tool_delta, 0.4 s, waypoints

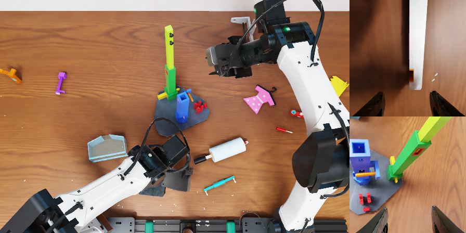R 98 684 385, -72 68 12, -20 -36 91, 37. L -56 859 109, 2 100 2, -12 2 -99, 40. Camera 909, 0 94 33, 100 0 0

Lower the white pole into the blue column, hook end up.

R500500500500500500499 L493508522498498500501
